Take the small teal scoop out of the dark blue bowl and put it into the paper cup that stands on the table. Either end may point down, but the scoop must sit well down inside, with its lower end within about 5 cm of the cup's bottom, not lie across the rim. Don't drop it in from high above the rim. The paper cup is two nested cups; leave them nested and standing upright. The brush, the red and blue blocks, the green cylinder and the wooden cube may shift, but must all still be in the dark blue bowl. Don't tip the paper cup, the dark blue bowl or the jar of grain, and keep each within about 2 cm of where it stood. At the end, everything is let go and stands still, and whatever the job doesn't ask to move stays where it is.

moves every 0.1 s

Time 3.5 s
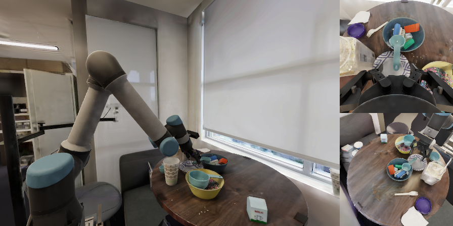C505 R535585440542587526552500415085

R502504501500501499461
R502506501500502500461
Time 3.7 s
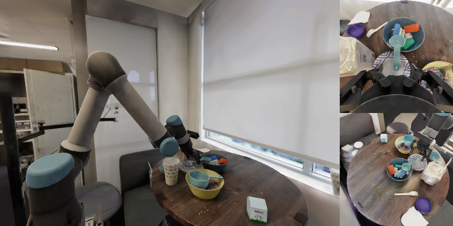C505 R535586440543587526552500415080

R502507501
R502507501500502500471
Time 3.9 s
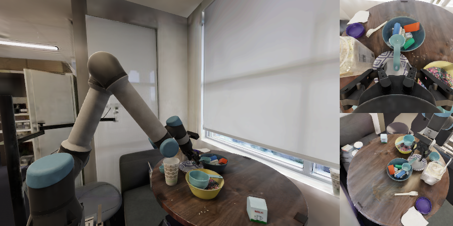C505 R535586440543587526551500414061

R503506501500502500485
R504506501
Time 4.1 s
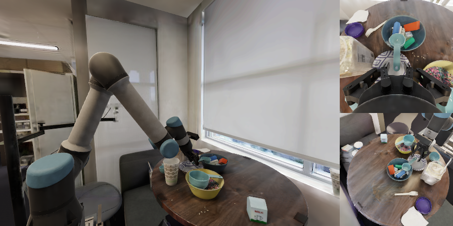C505 R535588440542587525551501414046

R504505501
R504504501
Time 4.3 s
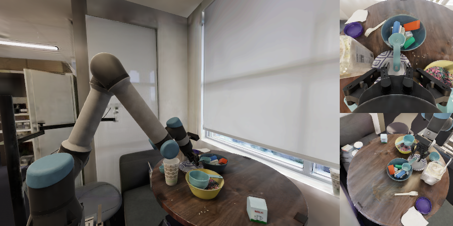C505 R535588441543587525550501414046

R504503501
R503503501500501499500
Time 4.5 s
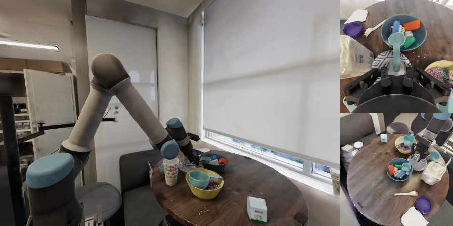C505 R535589441543587525550501413046

R503503501
R503503501
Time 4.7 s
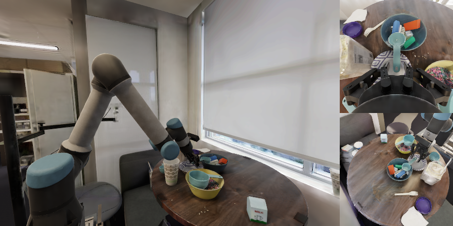C505 R535590441543587525550501413046

R503503501500502499500
R503503501
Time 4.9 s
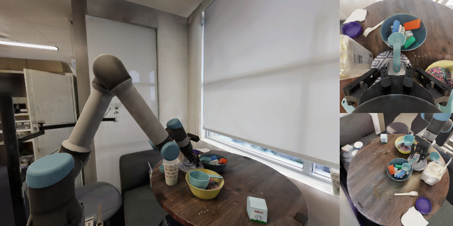C505 R536590441543587525549500413046

R503502500
R503502500
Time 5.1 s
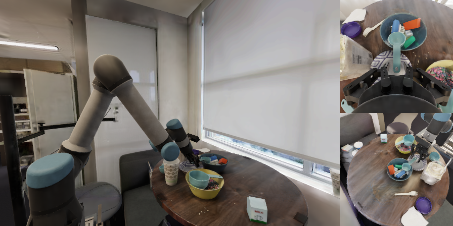C505 R536591441543587525549500413046

R503502500
R503502501
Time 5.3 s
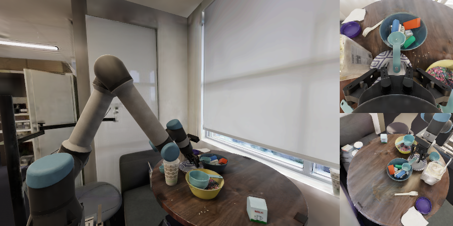C505 R536591441543587525549500413046

R503502501
R503501501
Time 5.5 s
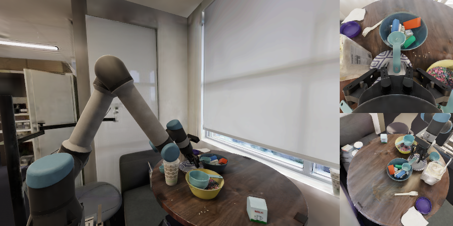C505 R536592441543587525549500413046

R503500500
R503499500
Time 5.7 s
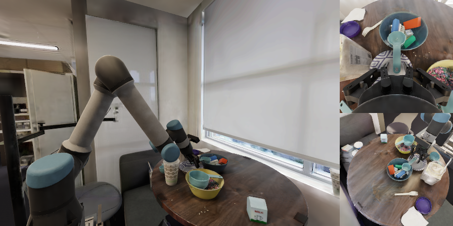C505 R536592441544587525549500413046

R503499500
R502498500
R502499500
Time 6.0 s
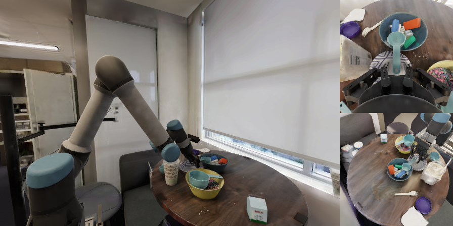C505 R536592441544587524548500413046

hold
hold
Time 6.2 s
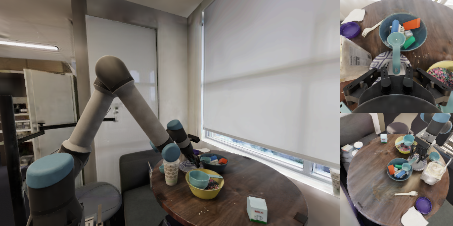C505 R537591441544586524548500412046

hold
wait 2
R499500500500501501460
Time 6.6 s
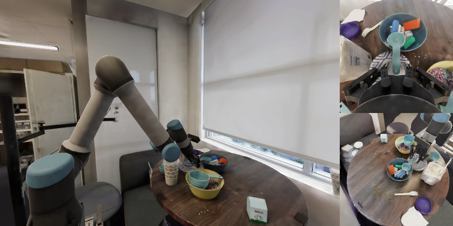C505 R537591441544586524548500412046

R499500500500501501460
R499500500500501501460
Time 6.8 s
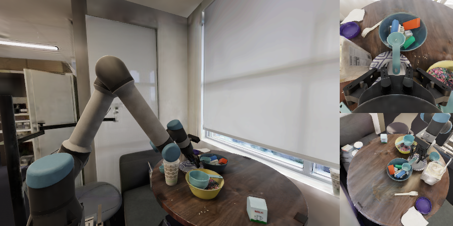C505 R537592441544587524548500412041

hold
R500499500500500500463
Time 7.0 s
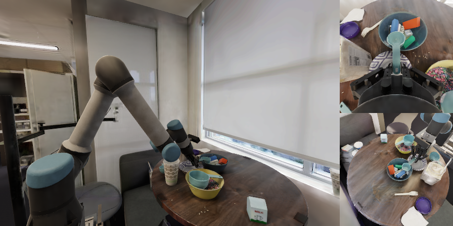C505 R537592441543587524548501412021

R500498500500500500478
R500498500500500499480
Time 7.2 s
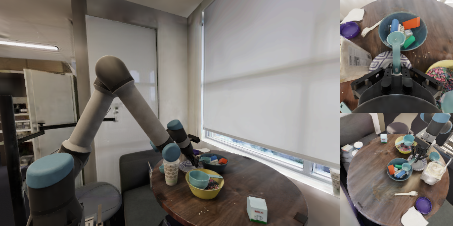C505 R537592441543587524548500412020

R500498500500500499480
R500498500500500499480
hold
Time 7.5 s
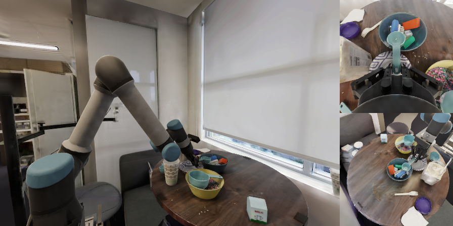C505 R537591441544587524547500412020

R500498500499499500490
R501496499497498501490
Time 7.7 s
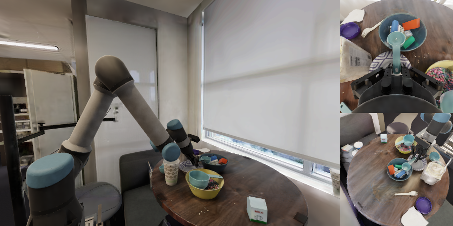C505 R537591441544587524548500412020

R502491497494496502490
R503484495491494503490
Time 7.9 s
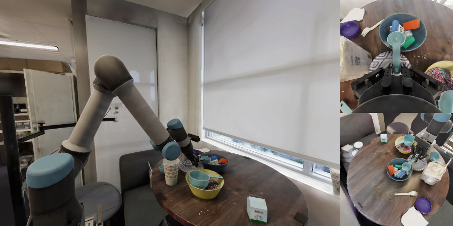C505 R537591441543587523548499412020

R503476493488491504490
R503468490485488505490
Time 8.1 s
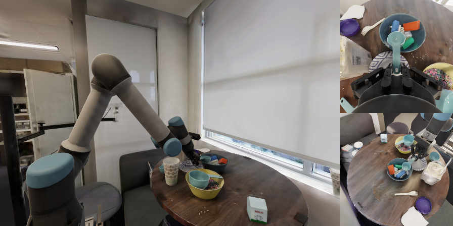C505 R537589440542589521551496414020

R501459488482486506490
R497452485480483507490
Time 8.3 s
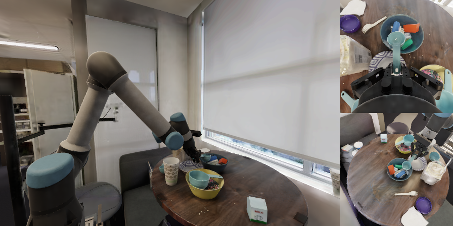C505 R537584439538591516557491418020

R493444482478482508490
R488438480478480509490
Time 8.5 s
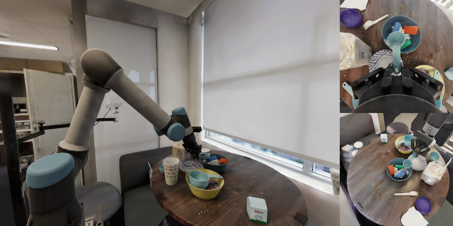C505 R537577437534594510563485424020

R483434478478479510490
R479431476478479510490
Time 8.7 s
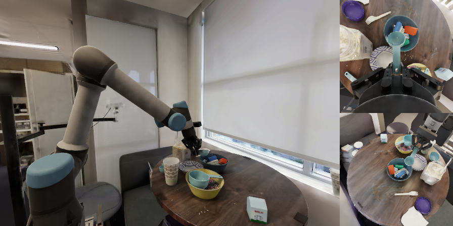C505 R535572435531595505568482429020

R475430475479479511490
R472432475480480510490
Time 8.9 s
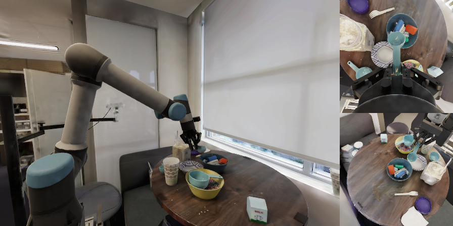C505 R532561431525597497577479439020

R471436476482482510490
R472443478485484509490
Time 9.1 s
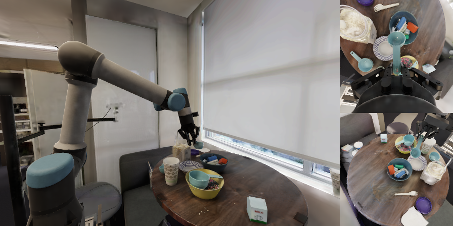C505 R528554428521597492582477447020

R476452481488487508490
R482464486492490506490
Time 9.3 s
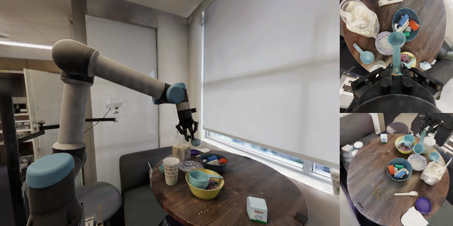C505 R525548426519597487586478454020

R488476491495493504490
R494486495497496502490
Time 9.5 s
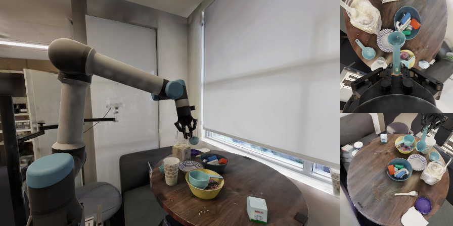C505 R523544424517597486588478457020

R497493498
R499496499
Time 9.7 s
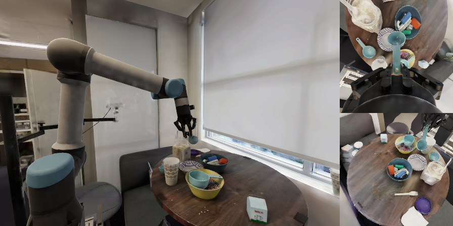C505 R523543424517597485588478458020

R500498500
hold
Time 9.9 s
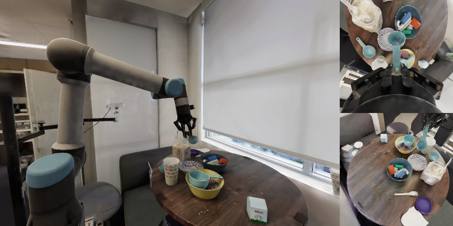C505 R523543424517597485588478458020

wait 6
R496503498497498501490
R487507491490493504490
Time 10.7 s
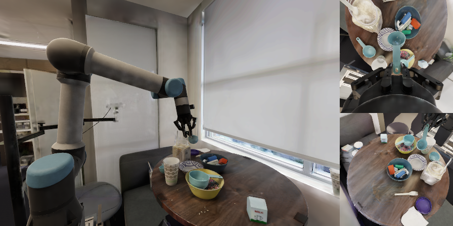C505 R523543424517597485588478459020

R474511482480485508490
R460514472469476513490
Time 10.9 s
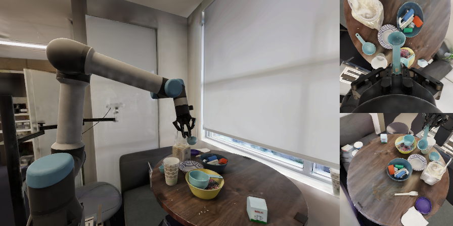C505 R521543423516597481590478462020

R451513464460467518490
R448508460454462521490
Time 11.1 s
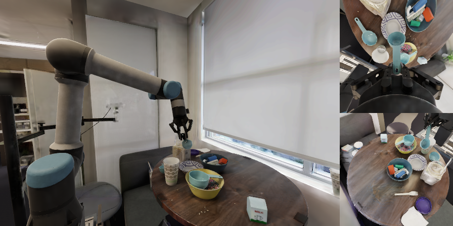C505 R515545418513593466596479480020

R451501460453460522490
R459495465457462521490
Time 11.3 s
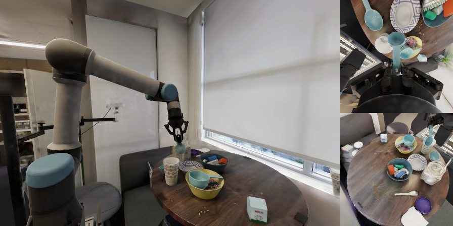C505 R510546415512588454599484495020

R470493474466470517490
R481494483477479512490
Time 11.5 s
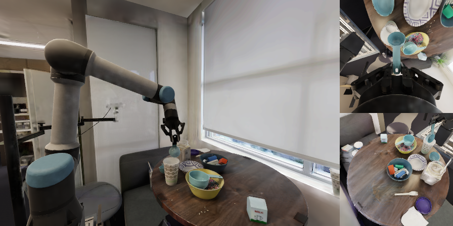C505 R505545411513579441599493512020

R489496490486488507490
R494498495493494504490
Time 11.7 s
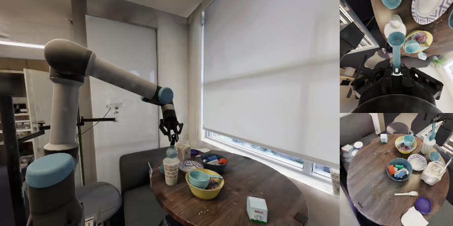C505 R503544409514574434598500521020

R496500497497497502490
R498501498
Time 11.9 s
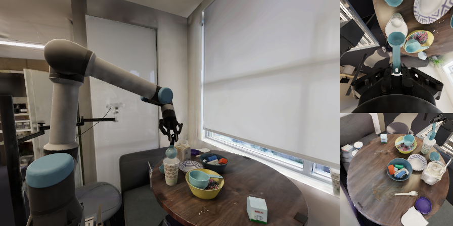C505 R503544409515573433597501522020

R498501499
R499501499
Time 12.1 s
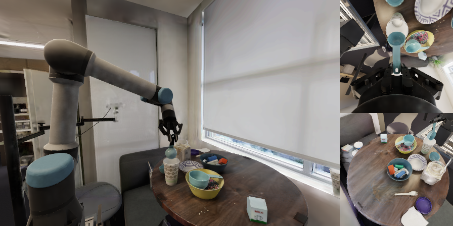C505 R503544408515573433597502523020

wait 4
R501506500
R501512500
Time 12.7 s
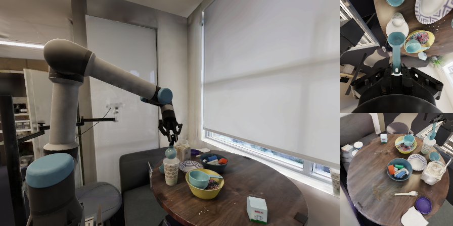C505 R502544408515573433597502523020

R501518500
R501522500
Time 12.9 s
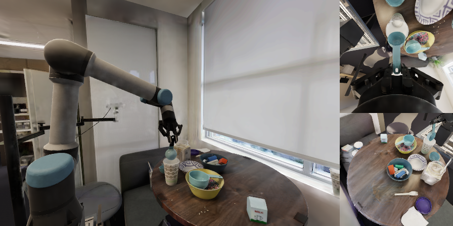C505 R502546408515573433597501523020

R501525500
R501526500
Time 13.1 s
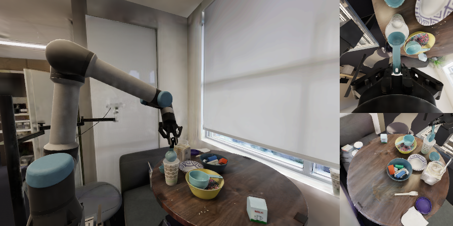C505 R503548408515573433597501523020

R502527500
R502525500
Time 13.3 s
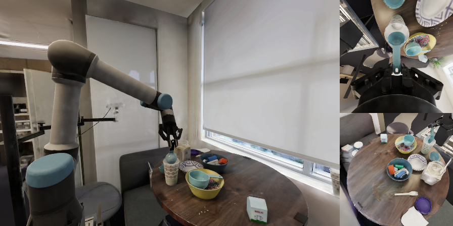C505 R503551408515573433597501523020

R501526500
R501525500
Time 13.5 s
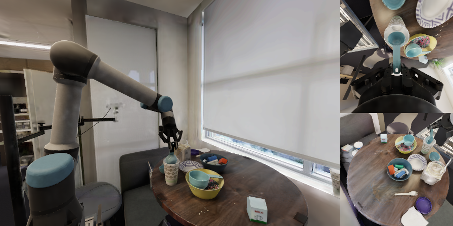C505 R503554408515573433597501523020

R501525500
R501524500
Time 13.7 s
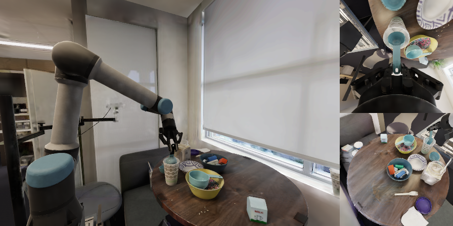C505 R503557408515573433597501523020

R500523500
R500521500
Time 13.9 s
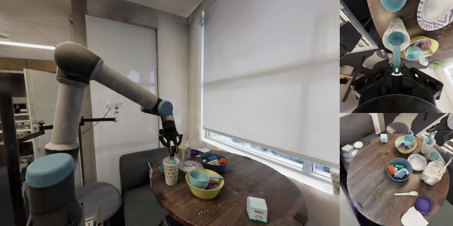C505 R503559409515573433597501523020

R500518500
R500517500
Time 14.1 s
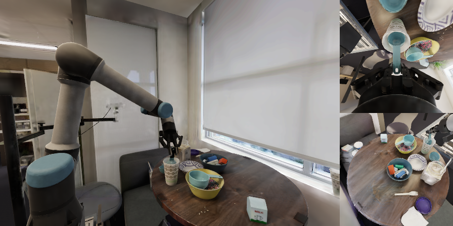C505 R503561409515573433597501523020

R500515500
R500515500
